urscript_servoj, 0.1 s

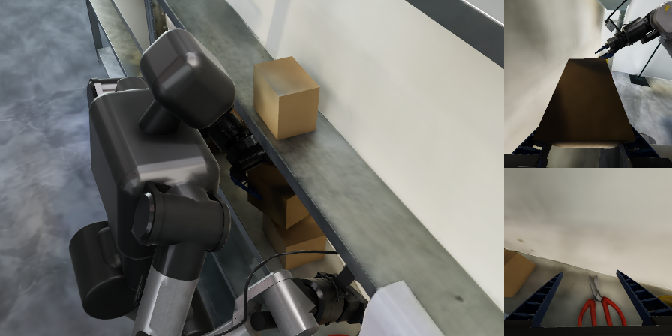R joints 18 -21 -33 -143 124 -71 71, 341 -316 129, 79 20 -58, 25 -97 1, 101. L joints 2 33 -1 -135 -92 -66 -45, 281 38 165, 27 -90 -34, -95 -30 4, 75. Camera -175 -914 1163, 29 69 -66, 92 -39 0
servoj([0.3214, -0.3631, -0.5715, -2.4954, 2.1648, -1.2328, 1.2339]) # right
rq_move(0) # right
servoj([0.0384, 0.5817, -0.0175, -2.3598, -1.6130, -1.1486, -0.7876]) # left
rq_move(67) # left

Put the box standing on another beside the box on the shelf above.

servoj([0.1074, 0.5829, 0.0369, -2.3725, -1.5358, -1.1455, -0.7453]) # left
rq_move(78) # left
